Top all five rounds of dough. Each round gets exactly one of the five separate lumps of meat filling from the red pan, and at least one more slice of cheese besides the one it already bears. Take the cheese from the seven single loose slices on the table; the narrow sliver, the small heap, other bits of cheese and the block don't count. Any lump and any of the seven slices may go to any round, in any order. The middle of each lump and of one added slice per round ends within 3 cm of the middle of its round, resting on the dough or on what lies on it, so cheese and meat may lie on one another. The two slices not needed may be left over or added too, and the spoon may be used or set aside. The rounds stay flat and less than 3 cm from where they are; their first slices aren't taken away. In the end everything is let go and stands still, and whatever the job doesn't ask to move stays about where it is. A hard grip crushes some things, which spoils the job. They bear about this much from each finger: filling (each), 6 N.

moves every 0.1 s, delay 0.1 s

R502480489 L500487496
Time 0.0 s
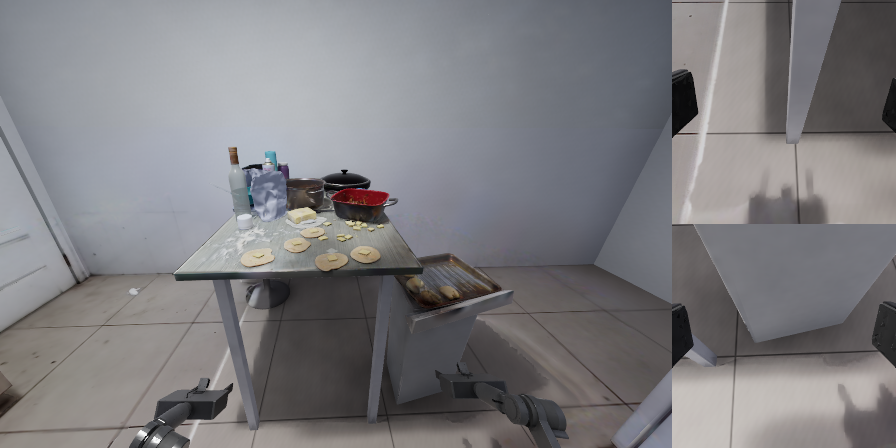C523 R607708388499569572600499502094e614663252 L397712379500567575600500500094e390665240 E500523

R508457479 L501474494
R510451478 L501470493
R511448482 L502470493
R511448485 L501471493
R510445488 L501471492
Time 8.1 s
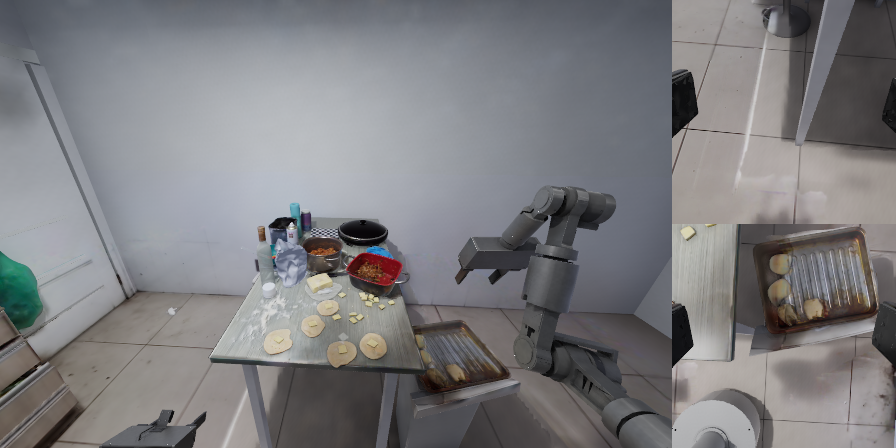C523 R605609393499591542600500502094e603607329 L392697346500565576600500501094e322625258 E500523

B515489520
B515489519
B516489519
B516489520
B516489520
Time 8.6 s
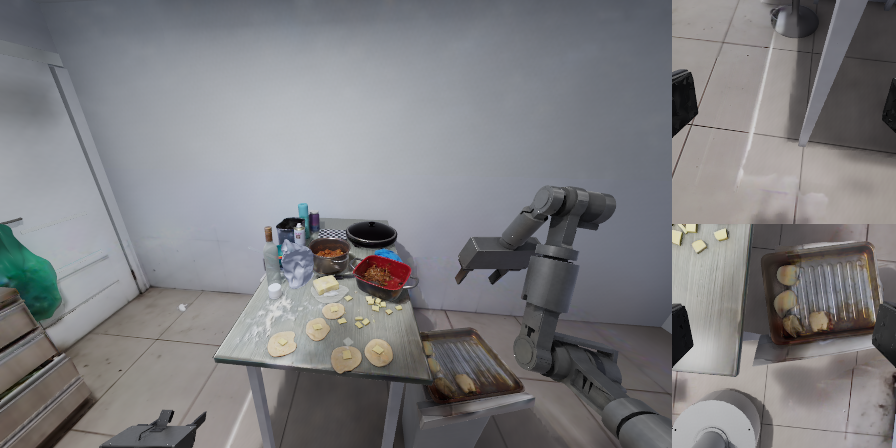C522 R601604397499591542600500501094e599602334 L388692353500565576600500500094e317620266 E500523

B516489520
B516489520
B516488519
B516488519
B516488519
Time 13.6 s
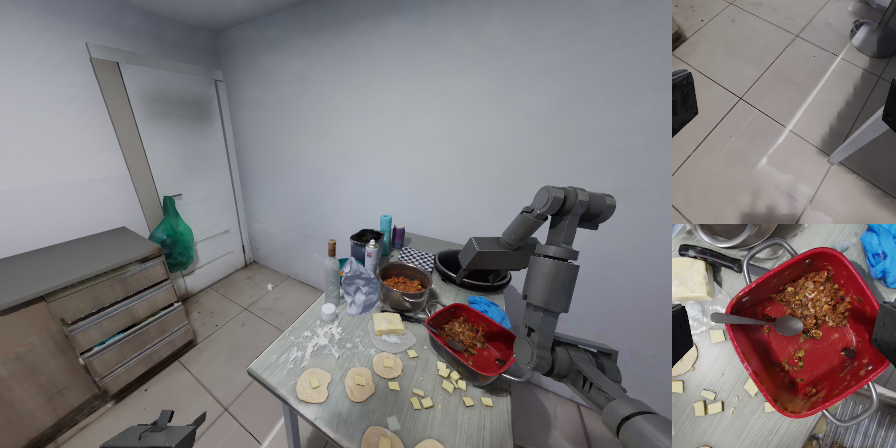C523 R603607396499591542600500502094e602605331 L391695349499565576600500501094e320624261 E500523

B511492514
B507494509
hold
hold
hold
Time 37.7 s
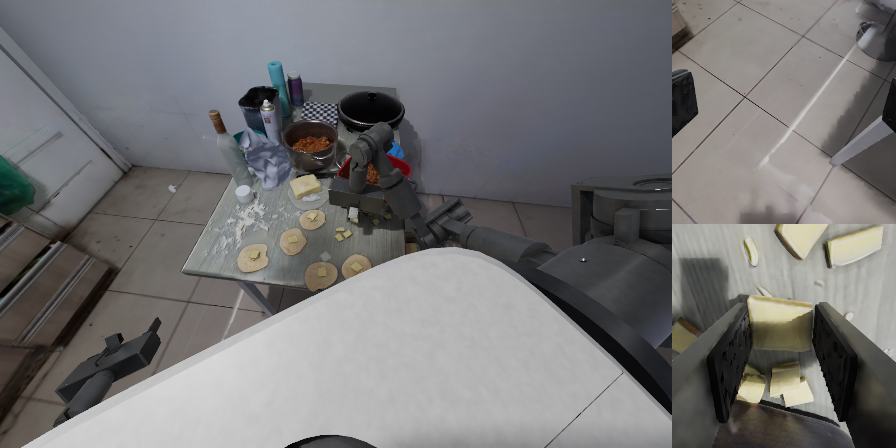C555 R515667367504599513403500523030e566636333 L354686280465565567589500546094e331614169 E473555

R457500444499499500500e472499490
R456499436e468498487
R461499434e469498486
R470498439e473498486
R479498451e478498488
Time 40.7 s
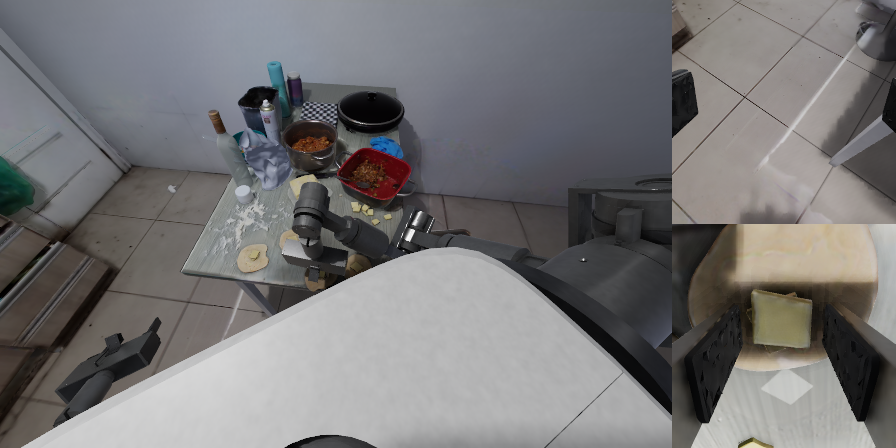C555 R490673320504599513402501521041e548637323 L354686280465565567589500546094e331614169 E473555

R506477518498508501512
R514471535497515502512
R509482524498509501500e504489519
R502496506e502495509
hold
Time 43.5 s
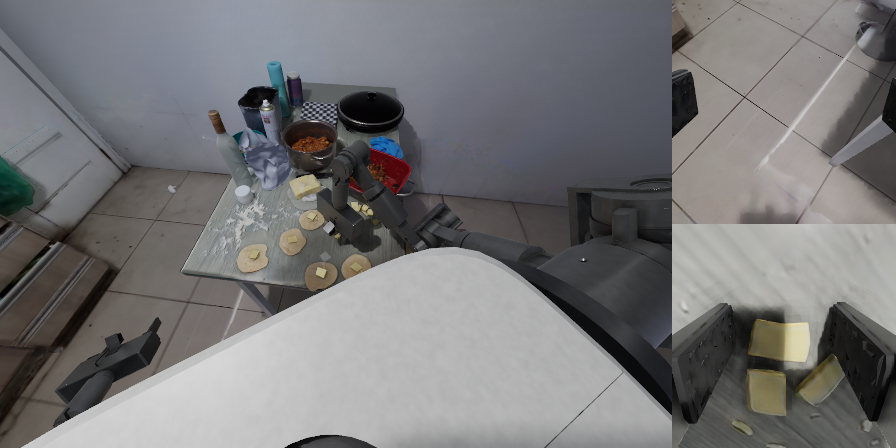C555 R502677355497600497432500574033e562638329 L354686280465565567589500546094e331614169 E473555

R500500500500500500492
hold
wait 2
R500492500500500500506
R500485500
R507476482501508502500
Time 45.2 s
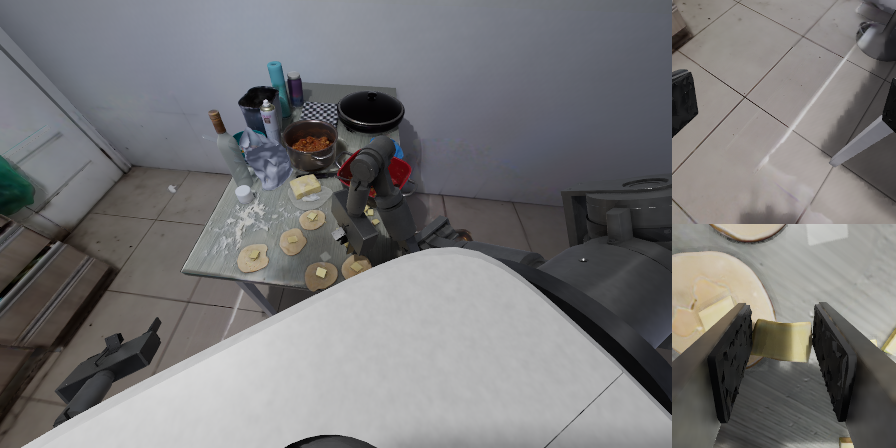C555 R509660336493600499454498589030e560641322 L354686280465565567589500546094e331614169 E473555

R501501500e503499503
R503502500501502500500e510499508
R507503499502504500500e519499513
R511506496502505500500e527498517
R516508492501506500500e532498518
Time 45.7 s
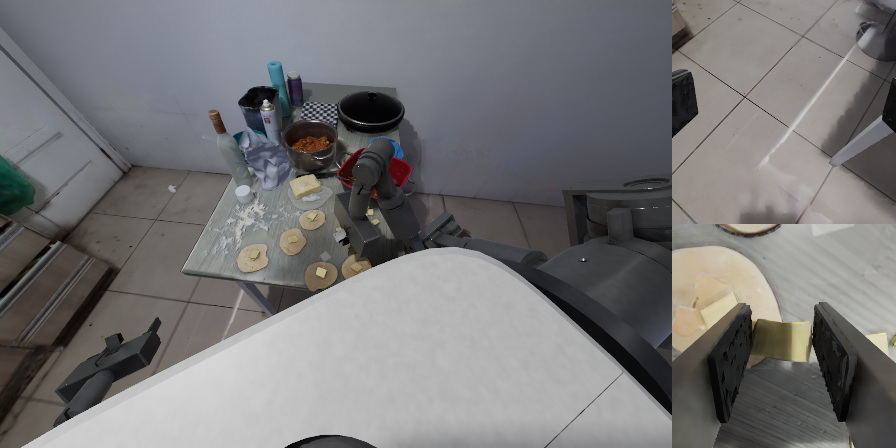C555 R512662335493600501459496591030e566641326 L354686280465565567589500546094e331614169 E473555

R521510488499506499500e535496519
R524511486498506498500e535495518
R524510485497505497500e530495515
R522509486497504497500e525495511
R514505492498503498500e516496507
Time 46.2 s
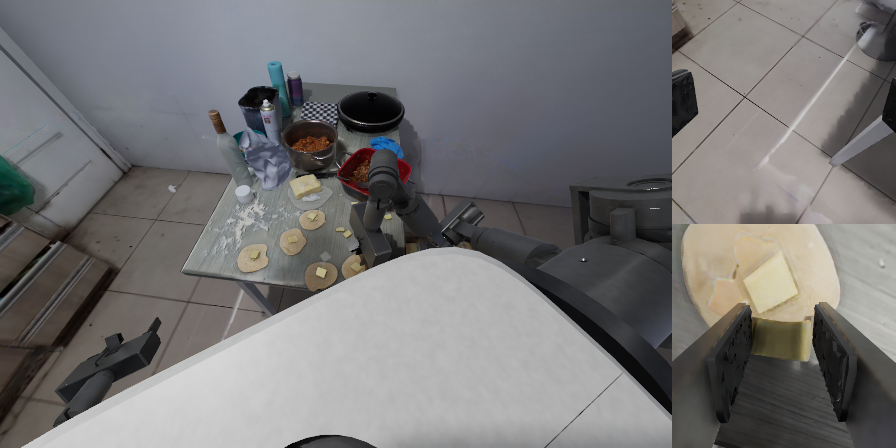C555 R523667328496600499470500595030e580639333 L354686280465565567589500546094e331614169 E473555

R506502497e506498503
hold
hold
hold
hold
R496502499
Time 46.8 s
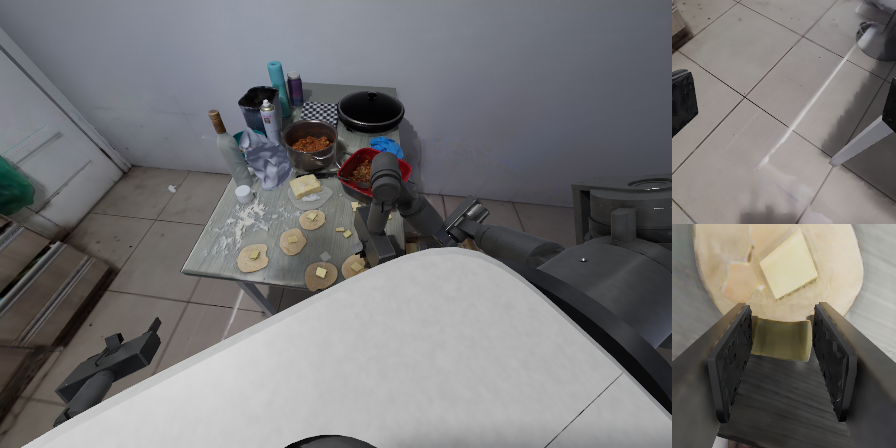C555 R524668327497600498470501595030e583639335 L354686280465565567589500546094e331614169 E473555

R491504498
R489505497
R489505498
R490506498e499496505
R491507498e500496506
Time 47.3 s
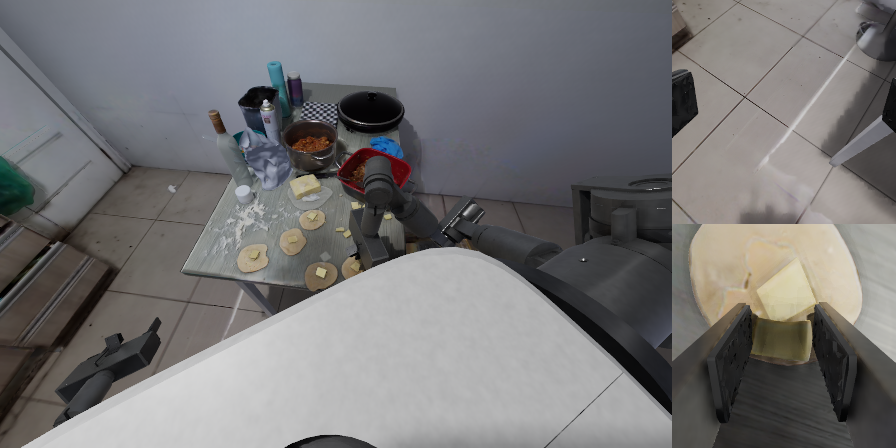C555 R519670326497600498470501596030e581639334 L354686280465565567589500546094e331614169 E473555

R494509500
R495510499
R498507499
R500504500
R500502500500499500514
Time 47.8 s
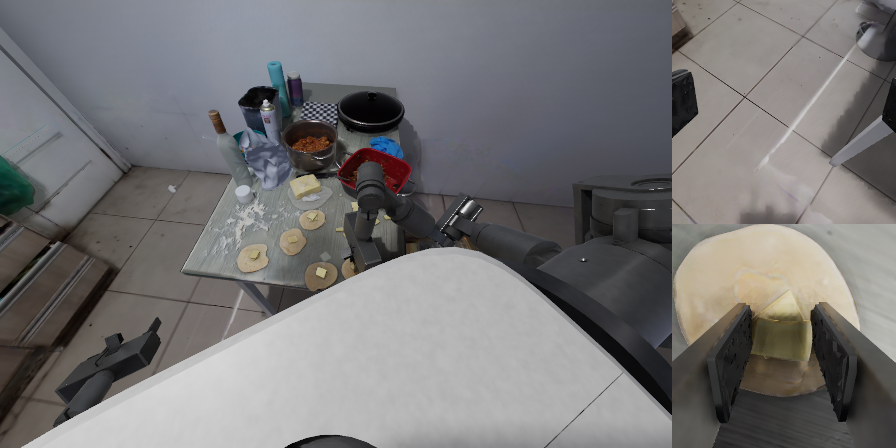C555 R517673327497600499470500595030e581638335 L354686280465565567589500546094e331614169 E473555

R500501500500499500510
hold
hold
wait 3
R501492500
R501484500
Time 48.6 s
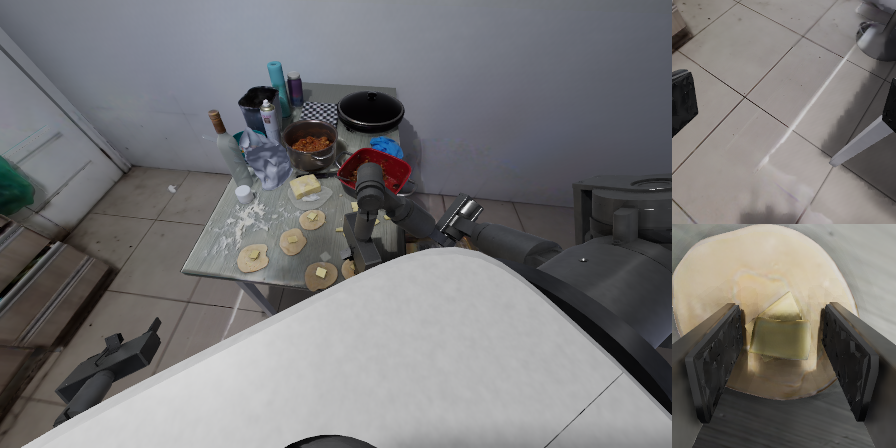C555 R518673326498600498470501595040e578637336 L354686280465565567589500546094e331614169 E473555

R500466500500508501507
R499451500501515502507
R499470500501508501500e481488510
R498493500e498494507
hold
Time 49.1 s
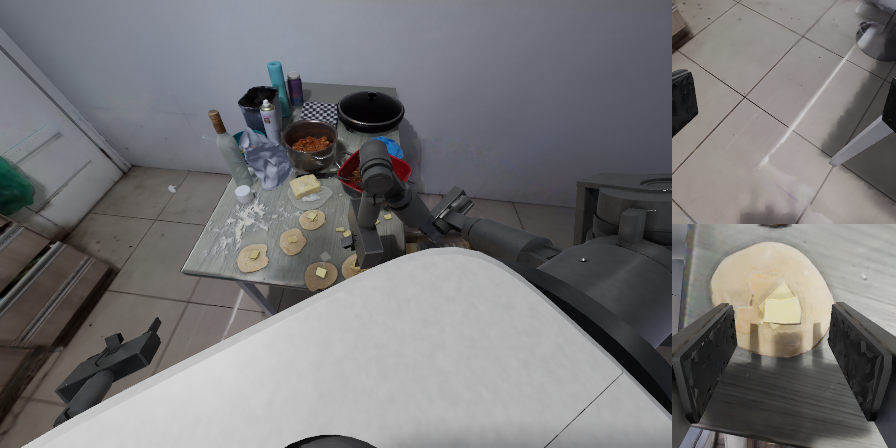C555 R517658327495600500482499598047e572634339 L354686280465565567589500546094e331614169 E473555

hold
hold
R497500503500505501500e500501498
R490502511500515503500e500504494
R484505521500528505500e499507490
R481507531501538506500e498509486
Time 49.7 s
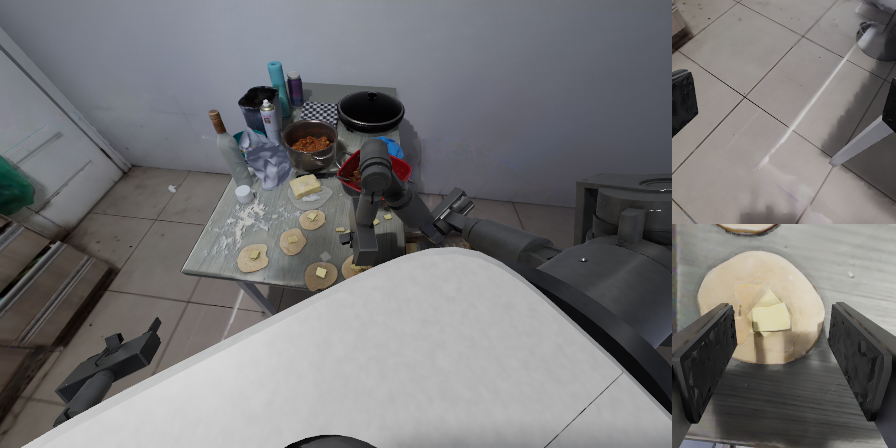C555 R513660332492600502506498600047e572636337 L354686280465565567589500546094e331614169 E473555

R484510538501544506500e497511483
R491514542500547505500e497511482
R499516543500545503500e498510482
R505516538501539502500e498509484
R508514529501530501500e499507487
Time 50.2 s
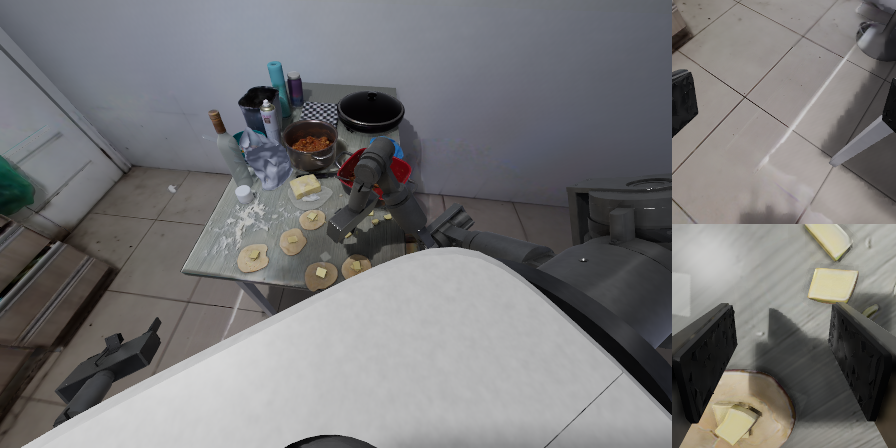C555 R509667354490599513578500563047e571640329 L354686280465565567589500546094e331614169 E473555

R507509517501518500500e499504492
R503503506500506500500e500501497
hold
hold
hold
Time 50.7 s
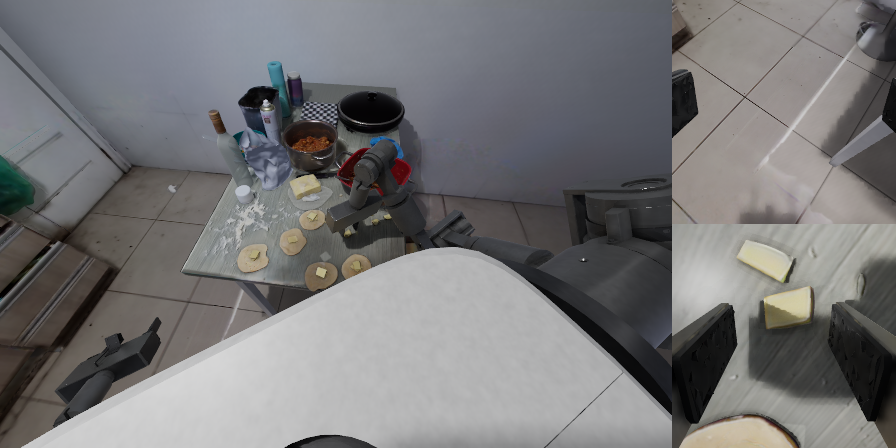C555 R511669358492599515587500549047e571642326 L354686280465565567589500546094e331614169 E473555

hold
R500505502
R500510504500498500500
R500512503501496500500
R500511503501497500500
R500510502
R500509501
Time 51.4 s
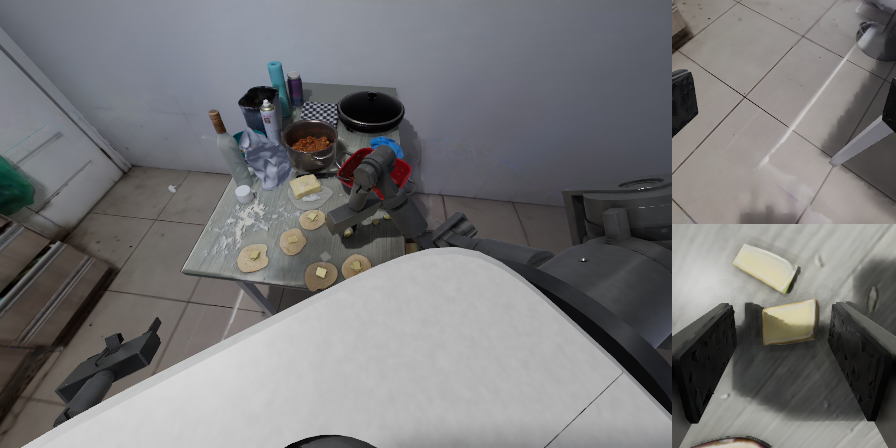C555 R510675360490598515585500553047e574643325 L354686280465565567589500546094e331614169 E473555

R500507500
R500504501
R500502501500500500477
R500500500500500500477
R500500500500500500492
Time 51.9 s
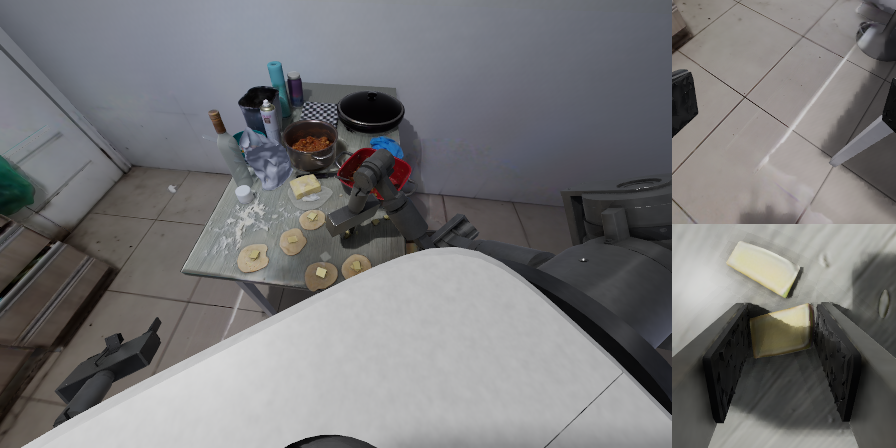C555 R510676360490598515585500553030e574644324 L354686280465565567589500546094e331614169 E473555

R500500500500500500494
R500500500500500500494
R500500500500500500494
R500492499500500500504
R501485498
R482477499499492501500
R461471501498485501500
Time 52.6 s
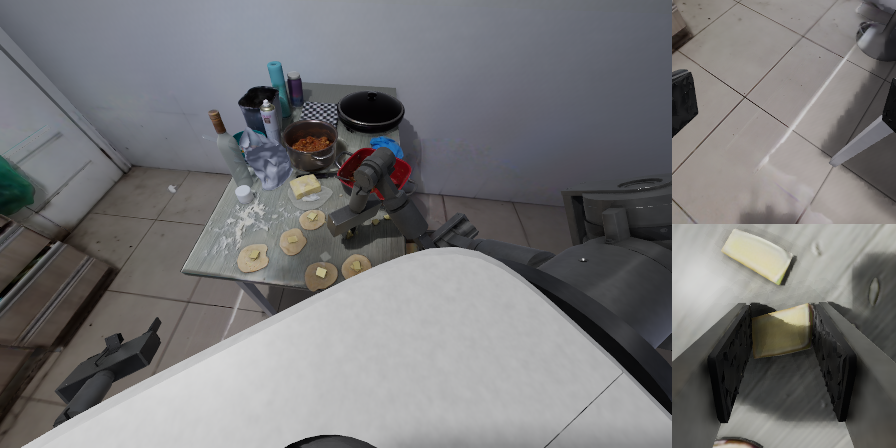C555 R506670359489599513580501559030e571642326 L354686280465565567589500546094e331614169 E473555

R473480502499491501500
R493494501
hold
hold
hold
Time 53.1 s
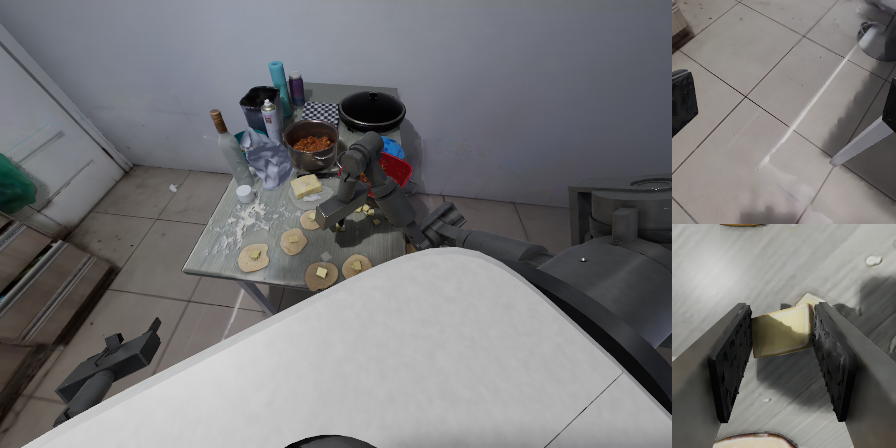C555 R501666360487598512577502564030e560637329 L354686280465565567589500546094e331614170 E473555

hold
R478501494499498500500e483497496
R430502478499493500500e446490486
R399500463501488500500e423481475
R417496464503489500500e437482476
R465497483502495500500e473491489
R493498497
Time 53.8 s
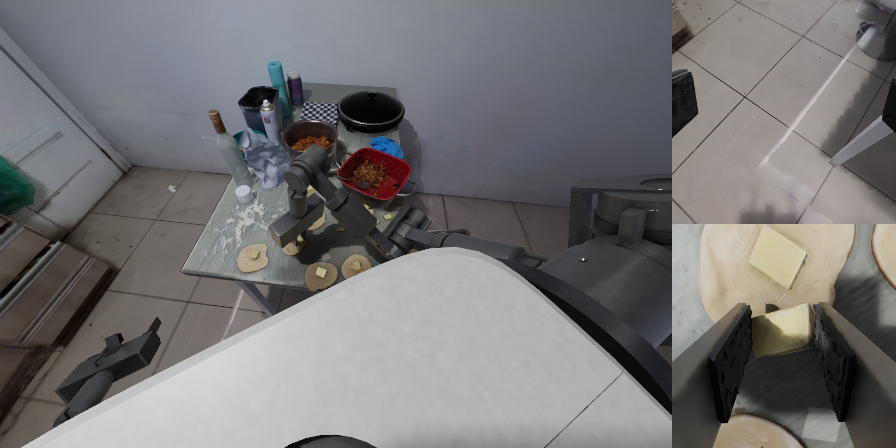C555 R466667346486598511567501574030e540632322 L354686279465565567588500547094e331614169 E473555

hold
hold
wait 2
R498501503
R495503507
R494504508
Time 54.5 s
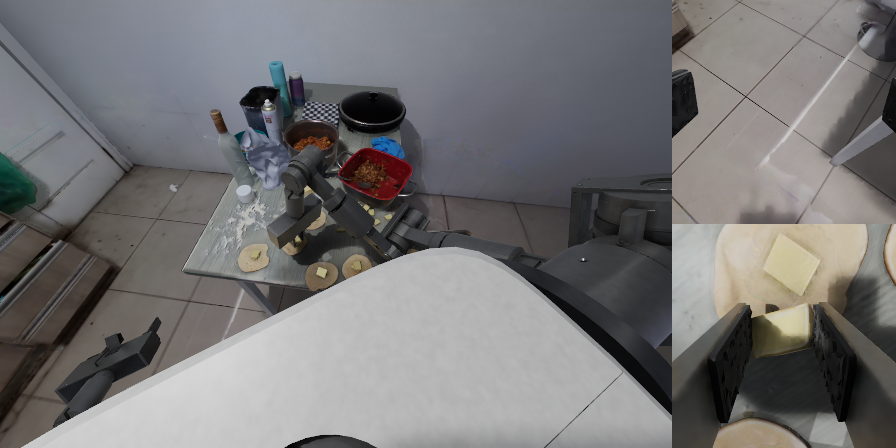C555 R466668348487599511567500574030e539632322 L354686280465565567589500546094e331614169 E473555

R494503508
R495504508
R495504508
R495505507e499494508
R495506506e499495507
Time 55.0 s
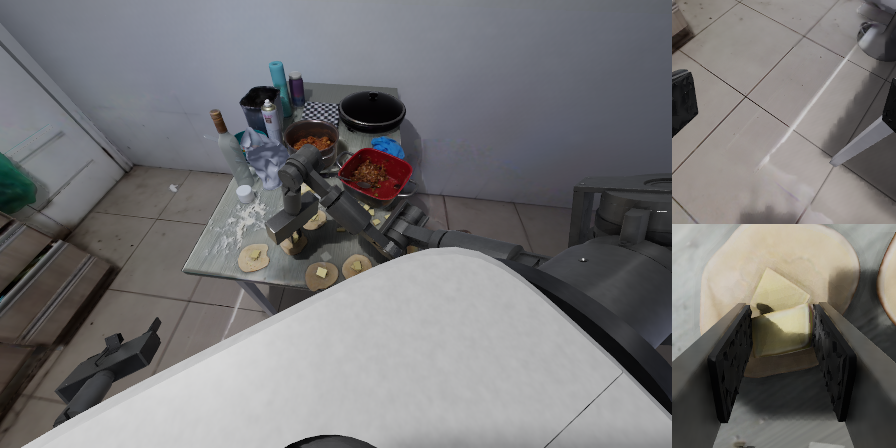C555 R463671352487599511567501574030e538630323 L354686280465565567589500546094e331614169 E473555

R496507505
R497509504
R499507502
R500504500
R500502500499500499514
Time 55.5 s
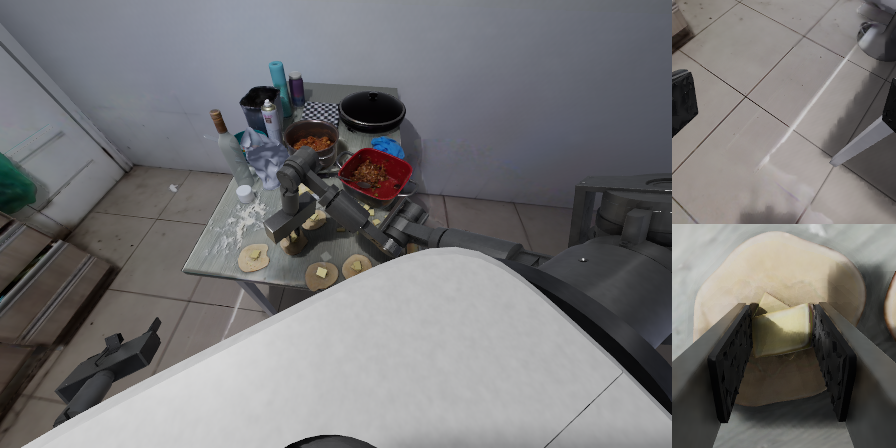C555 R462674354487599511568501574034e539630325 L354686280465565567589500546094e331614169 E473555

R500500500500500499512
hold
hold
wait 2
R500492500
R500485500
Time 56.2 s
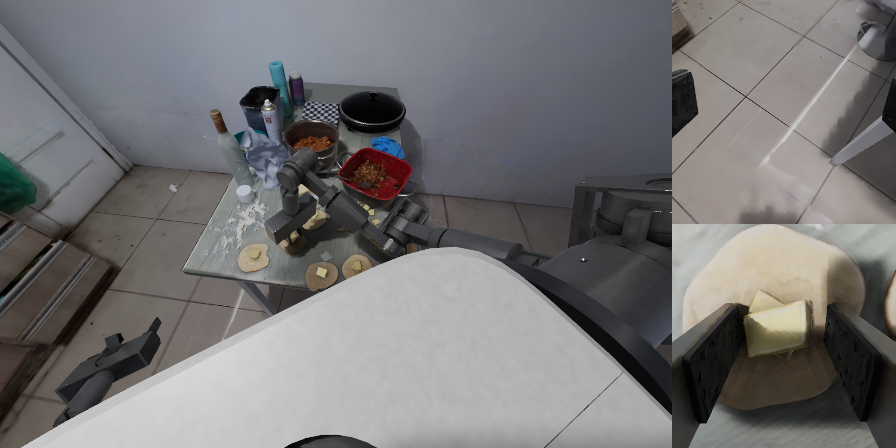C555 R463674354488599511568500574042e537628325 L354686280465565567589500546094e331614169 E473555

R506468507504506498491
R513454513507512495491
R514449515508514495500
R514449515508514495500
R507471509505507497500
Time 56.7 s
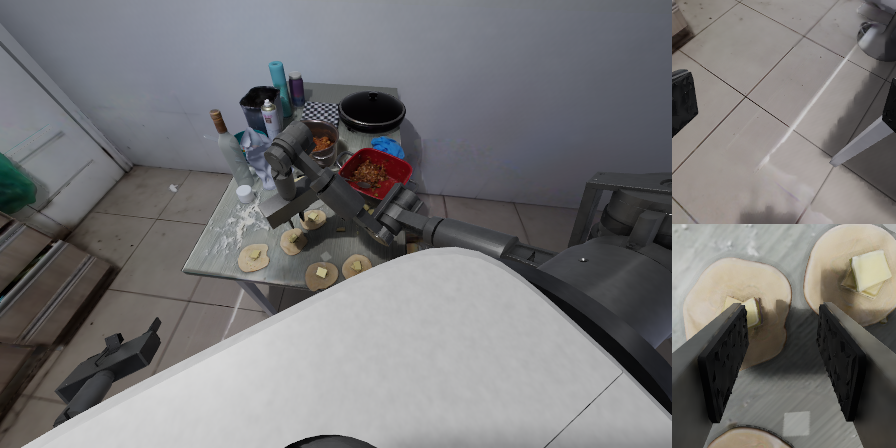C555 R469652360500597523580486558034e532621330 L354686280465565567589500546094e331614169 E473555

R500492503
hold
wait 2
R513496521501504499500e505498507
R547487571505513498500e520495524
R592476616509523496500e539491541
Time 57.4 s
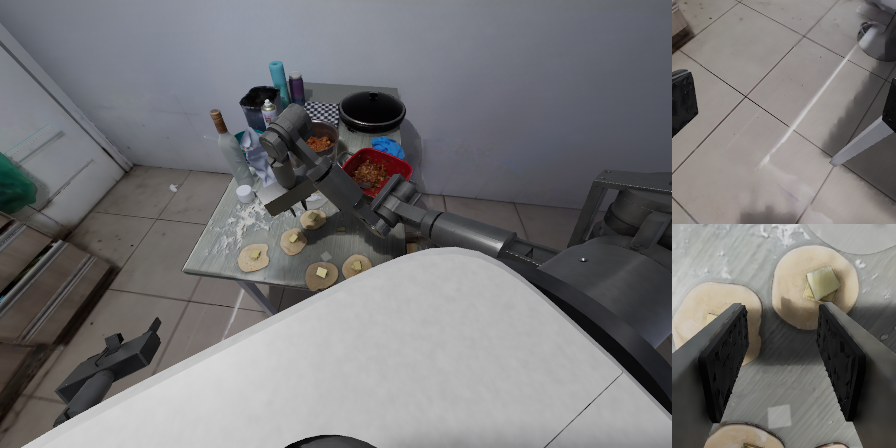C555 R477647374503596528585482550034e534616336 L354686280465565567589500546094e331614170 E473555

R625467625509528494500e549486547
R580479570505517496500e530491527
R570482548503513497500e526492520
R571482543503512497500e525492519
R539490522502508499500e514496510
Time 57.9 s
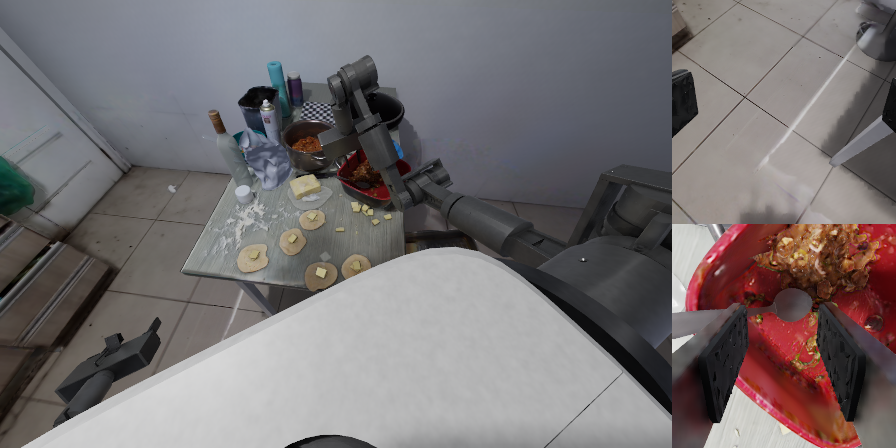C555 R525634417522592534595472516034e549612350 L354686280465565567589500546094e331614169 E473555

R506498504
hold
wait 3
R501504501499501501500e503500501
R505516505498504504500e512503503
R508530509497508508500e522507504
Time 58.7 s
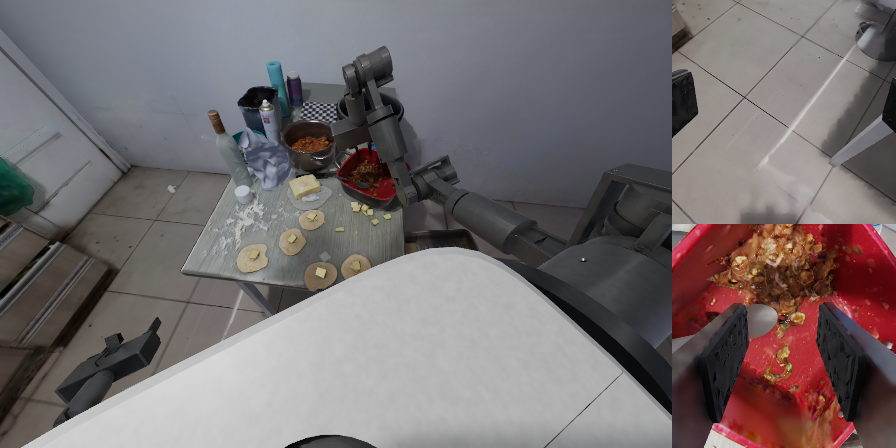C555 R526636419520592532596475512034e555612353 L354686280465565567589500546094e331614169 E473555

R513541511495512510500e531510505
R515545509494515513500e536510505
R517544507494517514500e538510503
R516539505493516513500e534508502
R514530502494514510500e527505501
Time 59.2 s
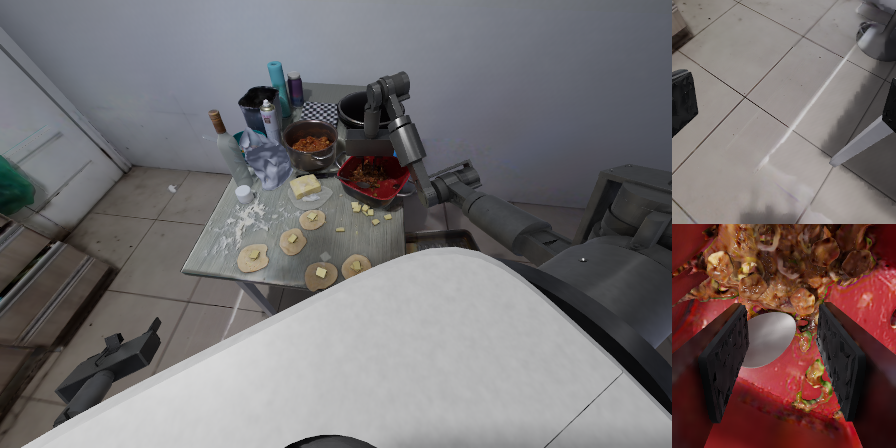C555 R534658423505598518599498486034e570616355 L354686280465565567589500546094e331614169 E473555

R509517501497509506500e517503500
R505506501499503502500e507501500
hold
hold
hold
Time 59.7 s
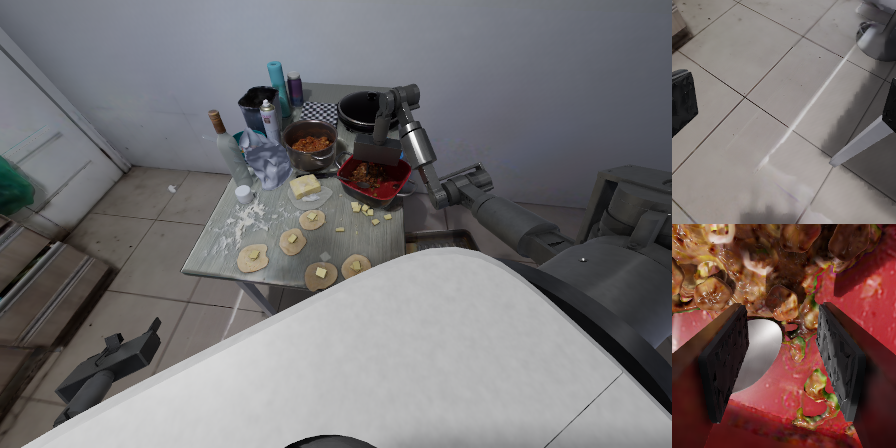C555 R537664424501599514597502477034e577618355 L354686280465565567589500546094e331614169 E473555

hold
R499505502
R500510504
R500512504
R500512504
R500512502
R500512501
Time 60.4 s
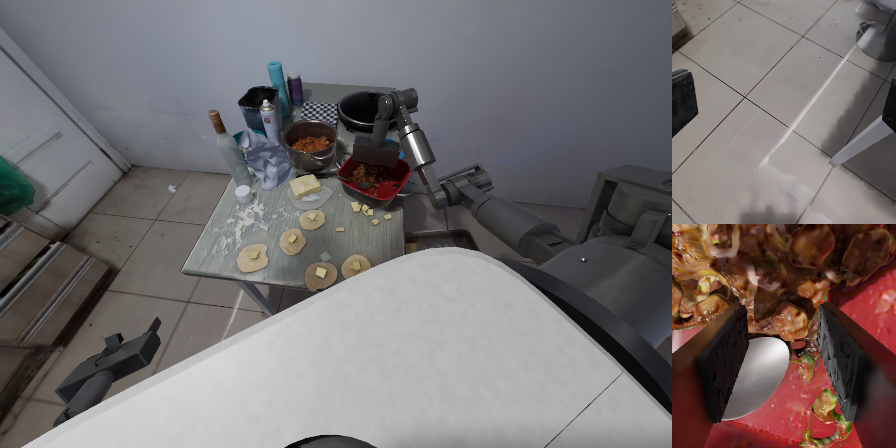C555 R537668426500599515597503477034e576619355 L354686280465565567589500546094e331614169 E473555

R500508501
R500504501
R500502500500501500483e494501498
R500500500500501500483e494501498
R499500500499500500494
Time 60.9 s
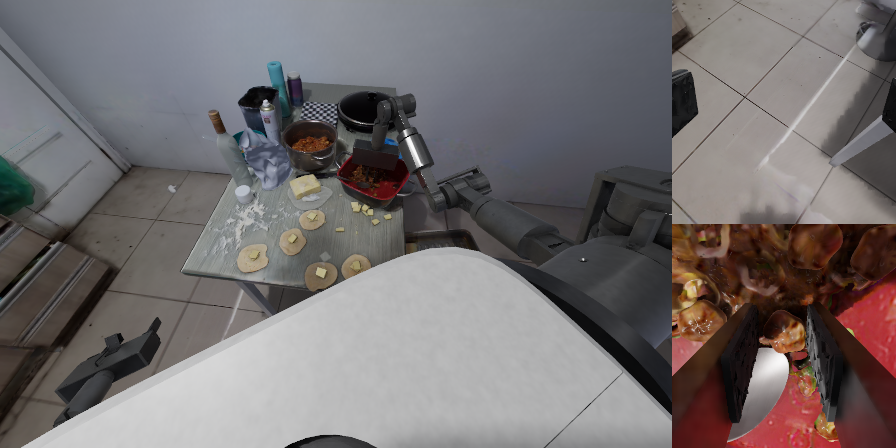C555 R537671426501599515597503476019e576620354 L354686280465565567589500546094e331614169 E473555

hold
hold
hold
R500493498
R500485497
R499468490500492500500
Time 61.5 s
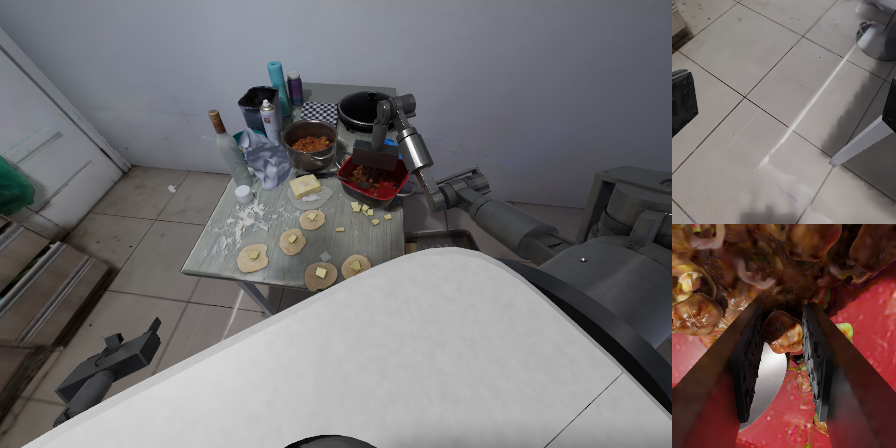C555 R537668424501599513598502480018e576618355 L354686280465565567589500546094e331614169 E473555

R497454483501485501500
R497450481501483501500
R497450482501483500500
R497449482500484500500
R497449481500483500500e492481512
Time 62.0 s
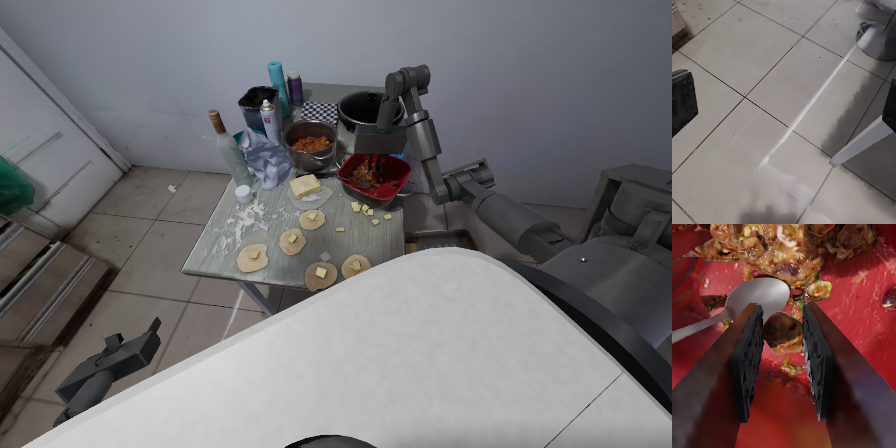C555 R535641414496599514599503511018e576614358 L354686280465565567589500546094e331614169 E473555

R499471489500490499500e493489506
R500493499
hold
hold
hold
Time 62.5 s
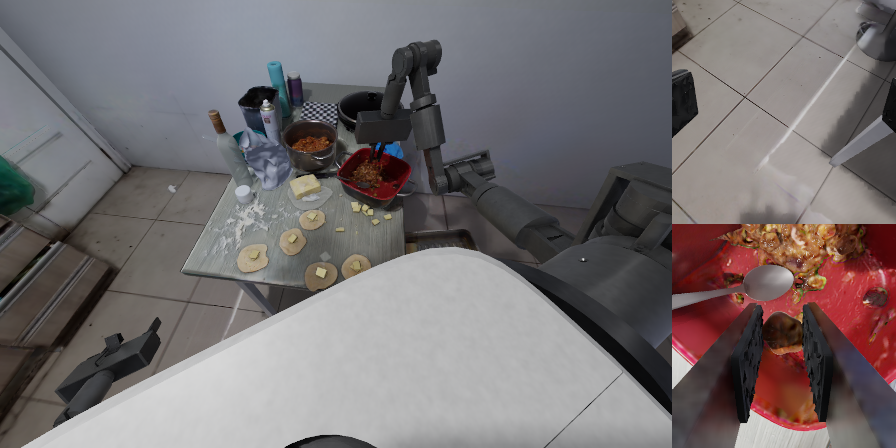C555 R535635412495599514598503517018e575612359 L354686280465565567589500546094e331614169 E473555

R496501496500497500500e500502498
R488507484501487499500e501508495
R479514467502473497500e502516490
R472522449502462495500e503522485
R470529432502453493500e504526481
R474535415500446492500e506528478
